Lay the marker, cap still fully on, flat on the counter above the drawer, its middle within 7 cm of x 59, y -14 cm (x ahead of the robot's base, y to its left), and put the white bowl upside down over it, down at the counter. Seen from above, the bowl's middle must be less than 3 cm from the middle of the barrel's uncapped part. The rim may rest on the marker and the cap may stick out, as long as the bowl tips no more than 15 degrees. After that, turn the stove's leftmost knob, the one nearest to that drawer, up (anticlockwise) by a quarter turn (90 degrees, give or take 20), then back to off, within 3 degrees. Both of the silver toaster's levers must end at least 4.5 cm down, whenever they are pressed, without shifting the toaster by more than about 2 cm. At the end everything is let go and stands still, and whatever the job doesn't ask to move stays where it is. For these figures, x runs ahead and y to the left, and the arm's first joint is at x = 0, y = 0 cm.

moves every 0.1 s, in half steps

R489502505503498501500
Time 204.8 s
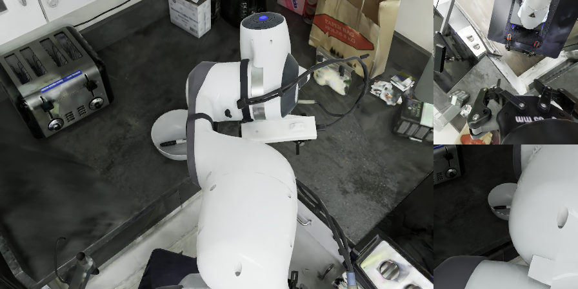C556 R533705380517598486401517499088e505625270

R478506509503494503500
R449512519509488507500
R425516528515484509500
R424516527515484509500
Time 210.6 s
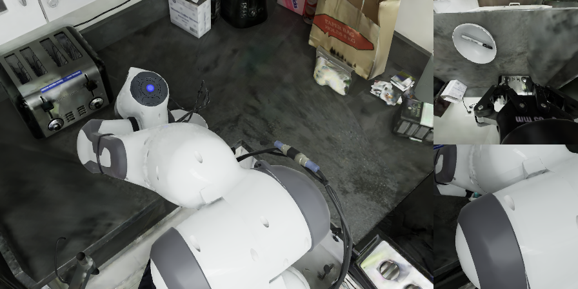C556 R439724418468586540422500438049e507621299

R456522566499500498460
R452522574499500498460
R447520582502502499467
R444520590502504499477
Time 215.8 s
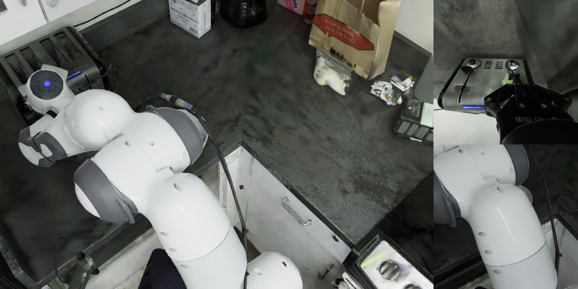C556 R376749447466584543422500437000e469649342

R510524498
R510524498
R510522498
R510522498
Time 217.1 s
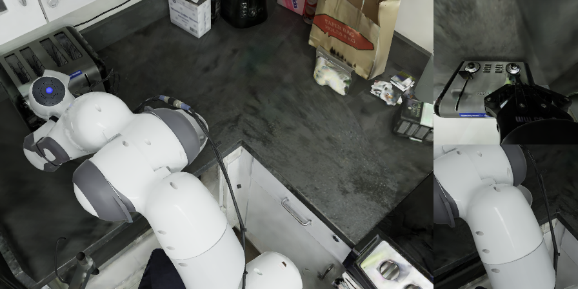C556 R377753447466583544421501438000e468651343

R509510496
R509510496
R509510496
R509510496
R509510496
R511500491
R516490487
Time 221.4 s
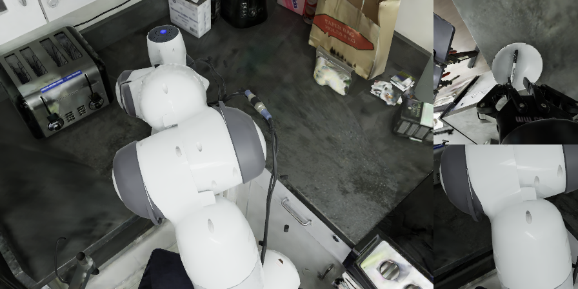C556 R476752438505600503471499596040e490631331

R487470501494508511500
R488470503494510511500
R486470502494508511500
R482470503496504510500
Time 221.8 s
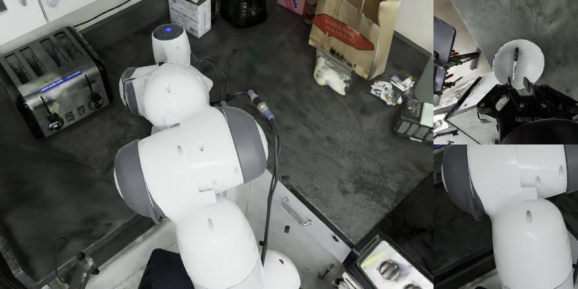C556 R478752438504600501475500597040e491631332

R477470503496502510500
R474470504496500510500
R474470504497500510500
R474470504497500510500
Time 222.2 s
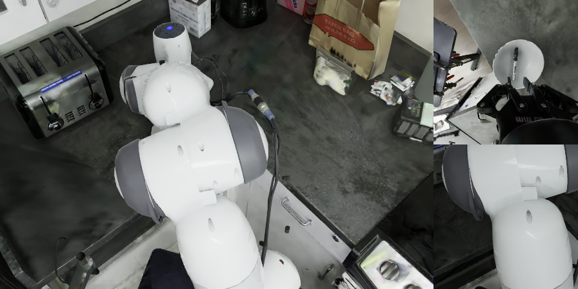C556 R477751438503600500476500597040e491631332

R476474504497498510500
R483482501499498507500
R491490499
R497498497
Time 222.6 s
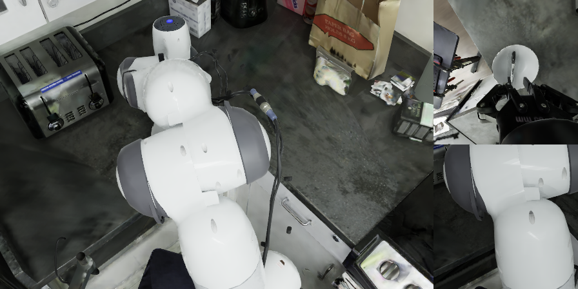C556 R475748439500600500477500597040e492631331

R500502496
R501504497
R501504497
R501504497
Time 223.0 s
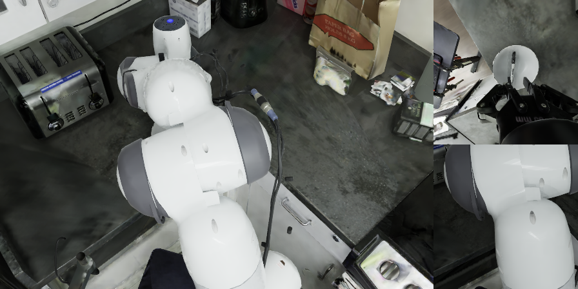C556 R475748439500600500476500597040e492631331

R501504497
R501504497
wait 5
R499512503
R497524503
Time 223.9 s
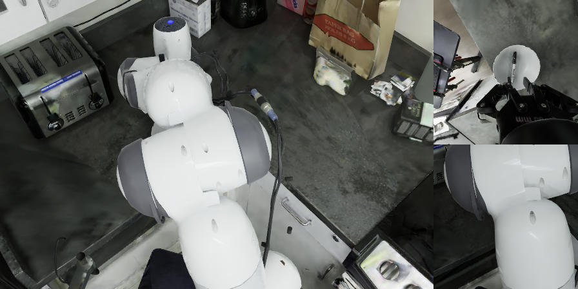C556 R475748438500600499476501597040e492631331

R495552504500504500500
R495578509
R496578512503506497500
R498590516503504497500
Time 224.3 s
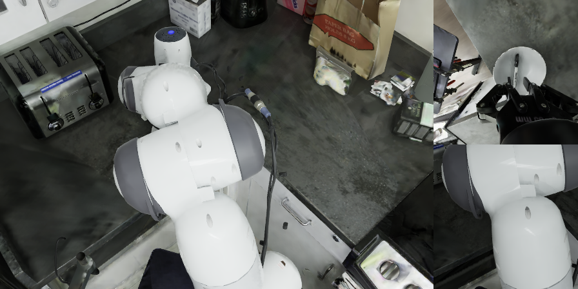C556 R474756436499600498478502598040e490633334

R499596518503506497500
R499580518504504498500
R503572518
R503566518
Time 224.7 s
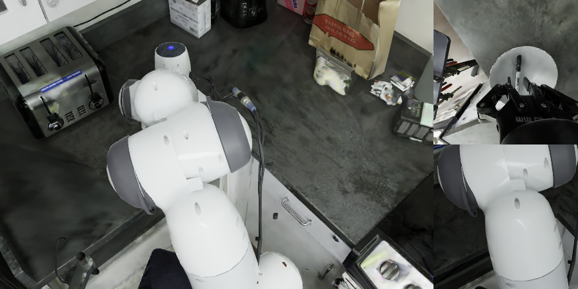C556 R473767437499600498480502598040e486637338

R503554518
R502546516
R502534516
R502524516
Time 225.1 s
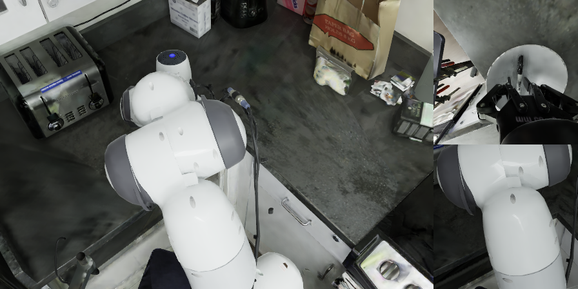C556 R473773437499600498480502598040e484639341

R502516516
R501512517
R501510517
R501510517
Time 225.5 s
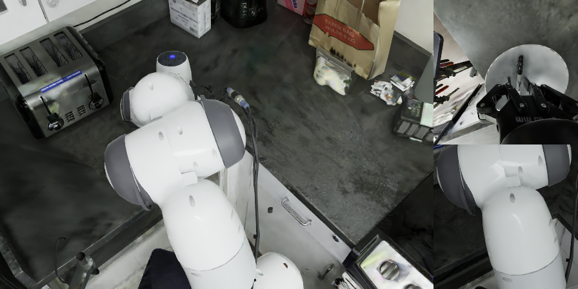C556 R473774437499600499480501598040e484640341

R502510514504500498460
R500508511501500497460
R499504509501500497464
R499502507500500500474
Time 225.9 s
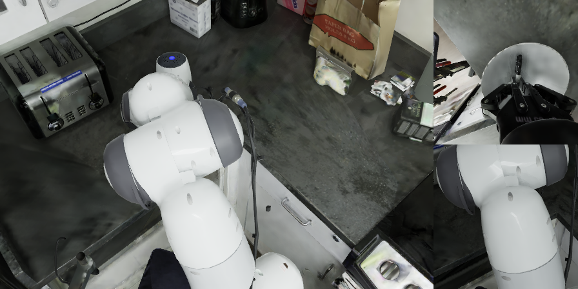C556 R473775439500600500480500598013e483640342

R499498503500502500484
R500498500500502500490
R501498497500502500490
R501498497500500500490
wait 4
R501486497
R501474497
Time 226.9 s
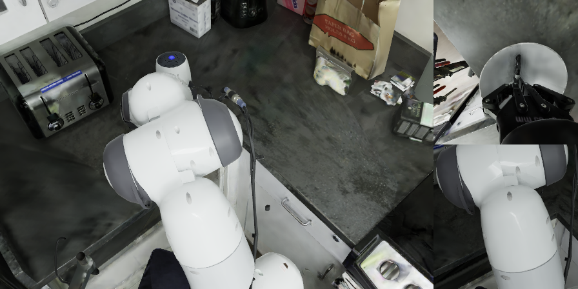C556 R473775439500600500480500598011e483640342

R501440497
R500408496
R503382490
R505368485
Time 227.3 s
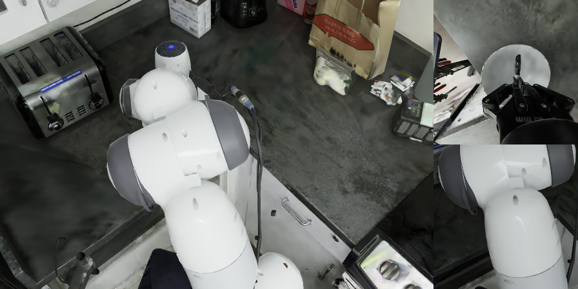C556 R473767441499600502480498598011e486638340

R503388481
R504414479495502498490
R506452478494502496490
R506478478493502494490
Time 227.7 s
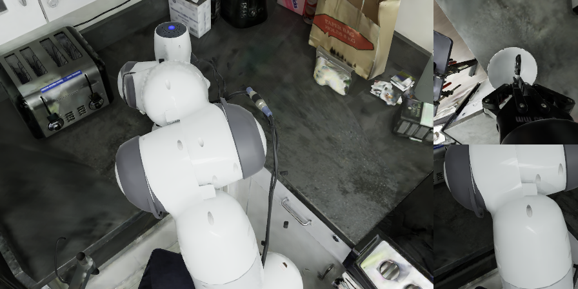C556 R473752441497600502480498598011e491633334

R506492482495500493490
R506496482495500493490
R507496484495500493490
R507496484495500493490
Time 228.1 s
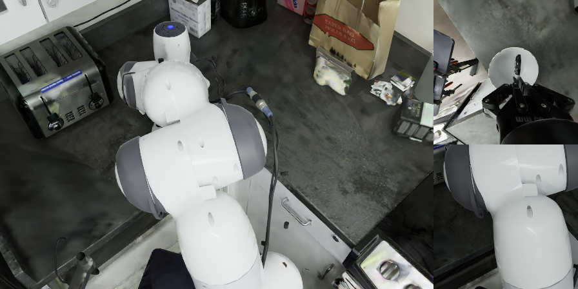C556 R473752440498600501480499598011e491632334

R504496488
R501494493
R500494496
R502494499
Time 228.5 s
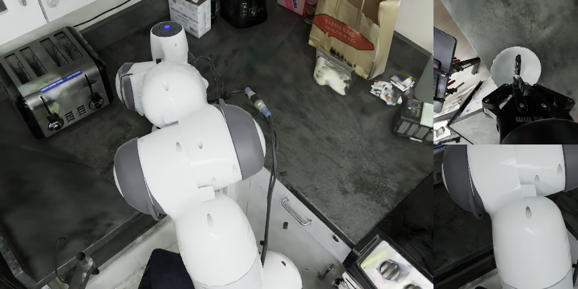C556 R473752439500600499480501598011e490632333

R502496499
hold
hold
hold
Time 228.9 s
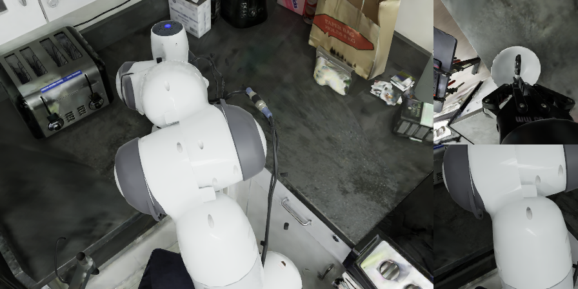C556 R474751439500600499480501598011e491632333

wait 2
R510502498500496500490
R523504497500492500490
R551508492500484500490
R577510488501476502490
R575510489501478502490
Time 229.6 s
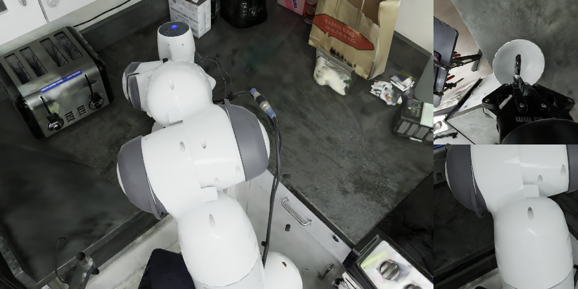C556 R480752438502600498474502597011e492632333

R582508488502474504490
R582508488504472505490
R588512488506468504490
R568510492506474504490
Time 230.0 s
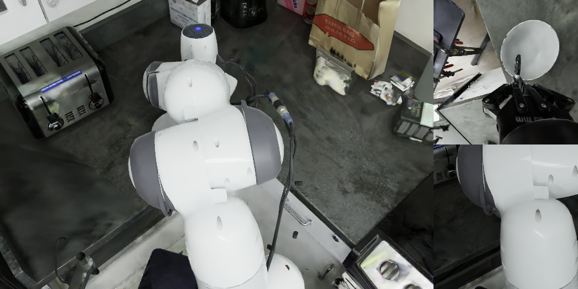C556 R493753436501600497463503593011e497630333

R570510491506474504490
R575510493507472501490
R588512492507468501490
R569512493507474501490
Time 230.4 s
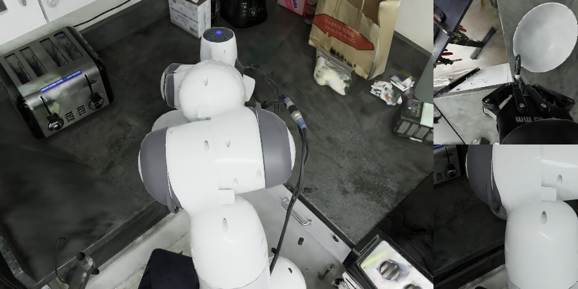C556 R504754434501600497451503587011e500630332

R572512492505474502490
R575512493507472501490
R588512494507468501490
R569510495507476501490
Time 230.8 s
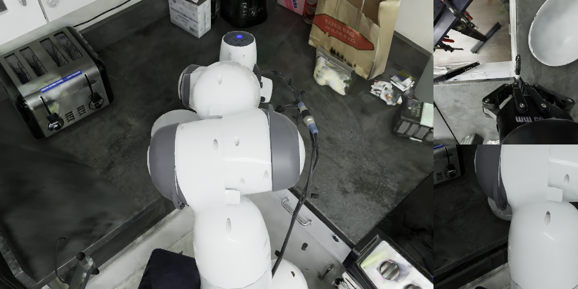C556 R515756433501600496441503581011e503629332

R573510494507474501490
R576510495507472501490
R588512494507468501490
R569510495507476501490
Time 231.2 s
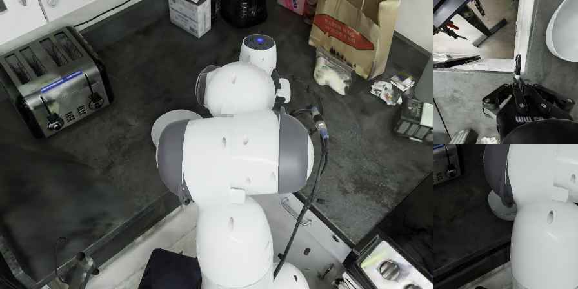C556 R526757431501600496431503573011e506629333

R574510496508476503490
R576512497508472503490
R586514495508468503490
R566514499508476503490
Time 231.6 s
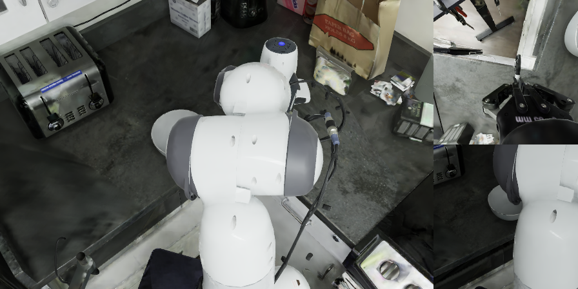C556 R538757429501600496422503563011e509629333

R569516500508476503490
R572518503507474501490
R585522502507472501490
R568522507507478501490
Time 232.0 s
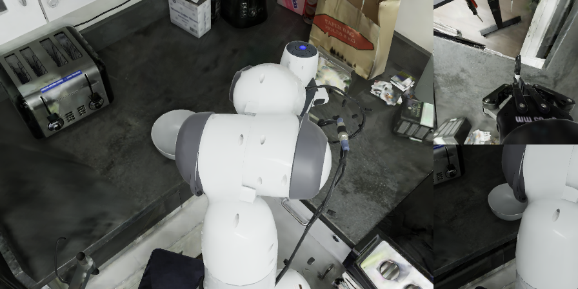C556 R549758427500600497415502553011e512629333

R575526508507478501490
R578526511507474501490
R590528513506472500490
R596538513506474500490
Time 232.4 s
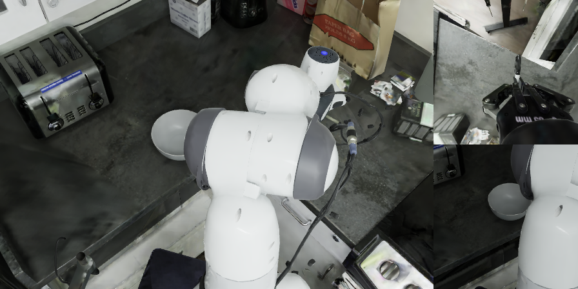C556 R560759424500600497409501542011e515630335

R599550514506476500490
R580550517506480500490
R569564519506486500490
R557574522506490498490
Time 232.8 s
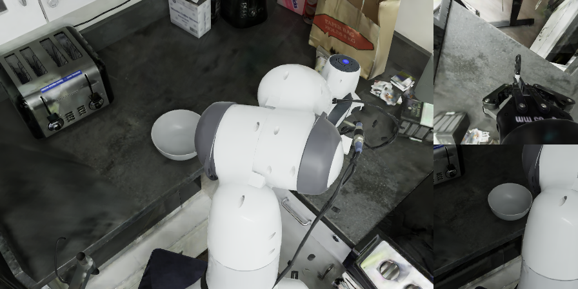C556 R571765423499600497406500535011e518633340

R544578523506494498490
R535578522506496498490
R524566522506498498490
R521554524506498498490
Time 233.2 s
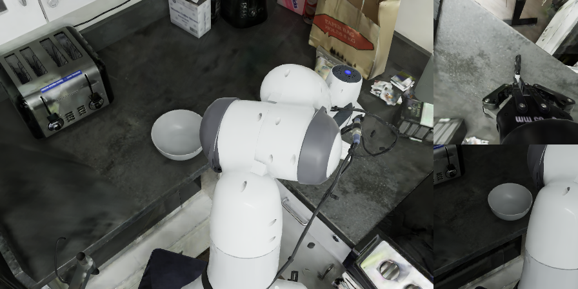C556 R574773423499600496406501533011e520637345

R518538523508498499490
R516528524508498499490
R517522519508500499490
R517518519508500499490
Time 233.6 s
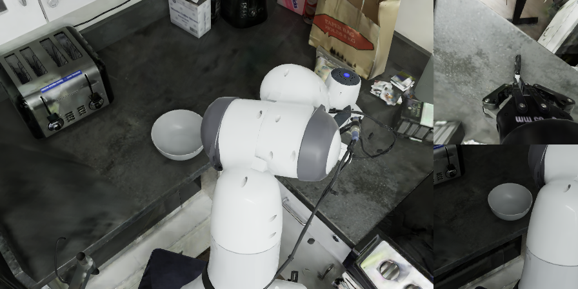C556 R574776423499600496406501533011e520639347

R516516517508500499525
R516516517508498499525
R516516517508498499524
R514518518508500499514
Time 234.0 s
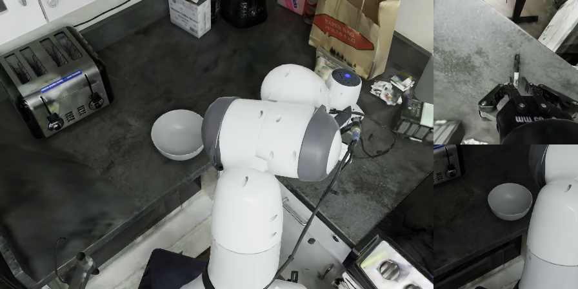C556 R574776424499600498405500533033e520639348

R513516512504500498505
R510512509
R505496507
R500478506
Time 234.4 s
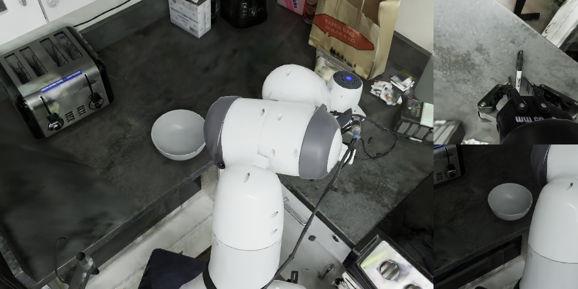C556 R576778425500600499405500533036e521640349

R499442503
R497412497
R494386490
R490368480
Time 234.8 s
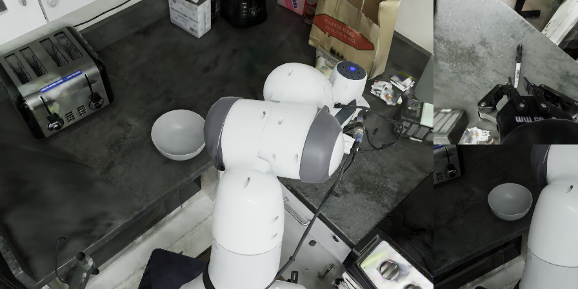C556 R578769429501600502405500531036e521638346

R486384476
R484408472494504502500
R483444470494504500500
R485470469492504501500
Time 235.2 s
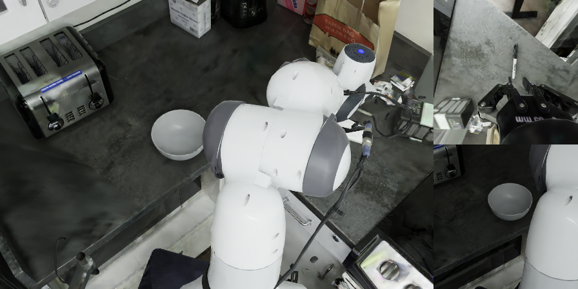C556 R578757429500600504405499531036e521633339

R485486469491502499500
R485492469491502499500
R485492469491502499500
R486492471491504499500
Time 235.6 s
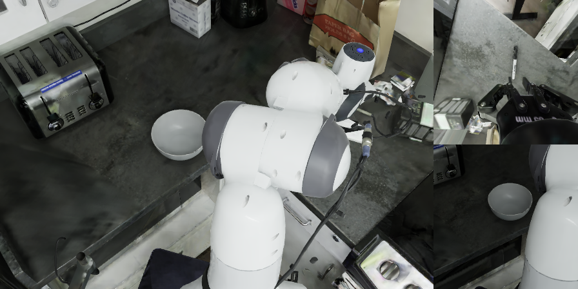C556 R577757428501600502405500531036e521633338

R488490475494504500500
R491488482
R495490487
R497494493
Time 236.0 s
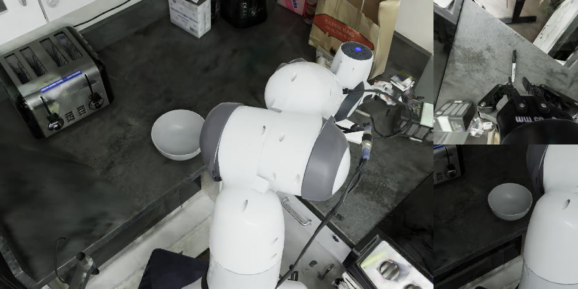C556 R576755426500600500406500533036e520632337

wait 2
R502504504
R502504504
R502502506
R502502506
R502502506
R502502506
R502502506
R502502506
R491500504501498497500
R480498504504498494500
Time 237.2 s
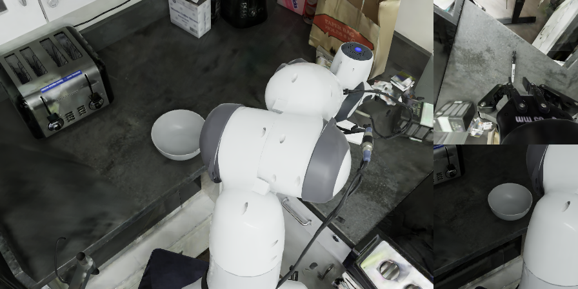C556 R575755425500600499405501533036e520631336

R453492502507496486500
R428486497513496479500
R427484491514496481500
R416478485517496482500
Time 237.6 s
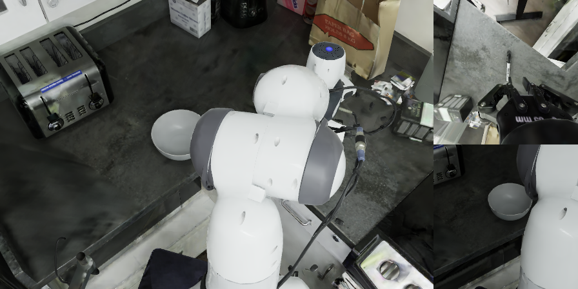C556 R568755427510600501405509531036e517629333

R414474481518496480500
R409472479521496478500
R425478481518496486500
R421478481519496488500
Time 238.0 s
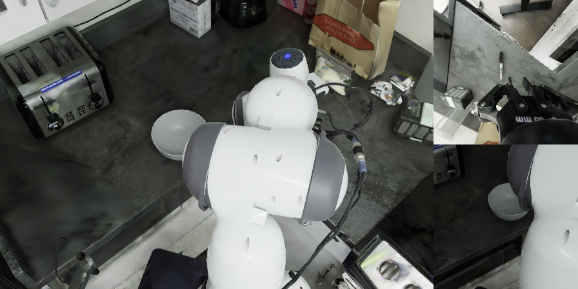C556 R555751426523597508406520529036e515625324

R421478481517496484500
R409476483520494481500
R421482487516494487500
R417482487517496489500
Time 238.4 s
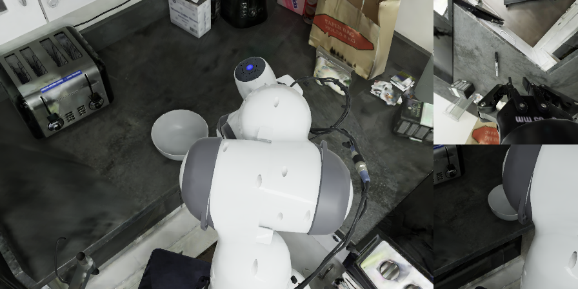C556 R545749425534593515409528529036e515623317

R416482485519496488500
R410480485520498485500
R400484483523502488500
R398488479526506489500
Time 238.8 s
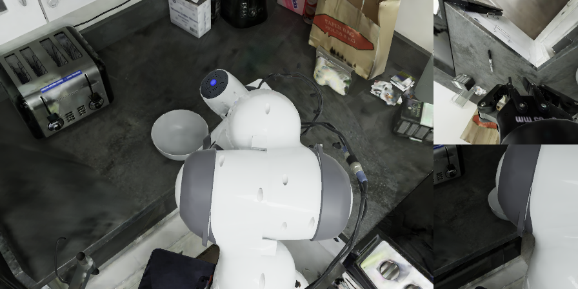C556 R532747426541587526411532532036e514622314

R422492478523508493500
R426498476529514497500
R426502478535518501500
R418506480540522503500
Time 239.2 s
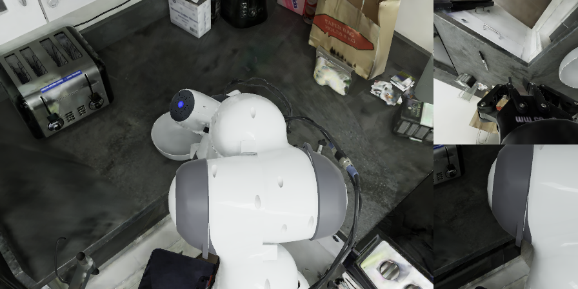C556 R519747425545581537414528544036e512622312

R411508478543524504500
R407510480545524503500
R407512480545524503500
R409516483545524503500
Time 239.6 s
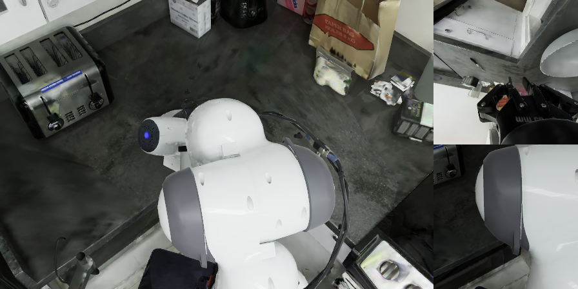C556 R505747424549571550421514559036e509622312

R410520485545524503500
R417522487543524504500
R427524491538520502500
R438522495531516502500
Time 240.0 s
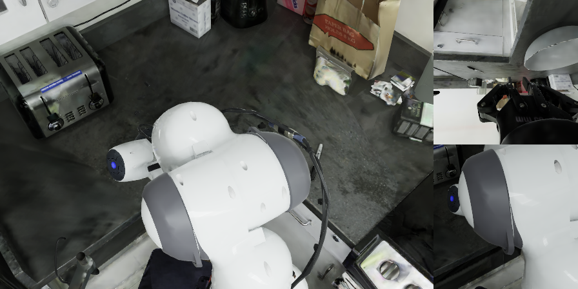C556 R493749421554560559428497570036e503623315

R460518501520510501500
R468516502515510500500
R475514502513508499500
R474514500511508500500
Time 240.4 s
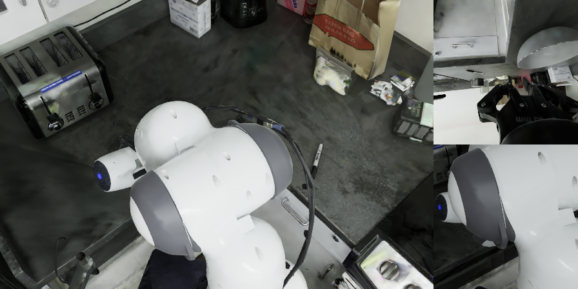C556 R488749422557555562432488573036e498625318

R472516496508506499500
R474516495508506499500
R481516495506506498500
R482516494504506498500
